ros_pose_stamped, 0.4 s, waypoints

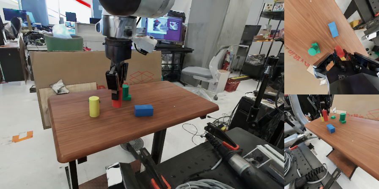R 532 142 74, 2 -1 -100, -79 61 -2, 30. Camera 116 310 274, 78 -49 -40, -50 -86 9
pose: {position: {x: 0.5321, y: 0.1417, z: 0.0742}, orientation: {x: -0.442, y: 0.897, z: -0.008, w: 0.010}}
gripper: {position: 0.0299}

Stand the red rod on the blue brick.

pose: {position: {x: 0.4999, y: 0.0666, z: 0.0937}, orientation: {x: -0.312, y: 0.950, z: 0.002, w: 0.001}}
gripper: {position: 0.0000}
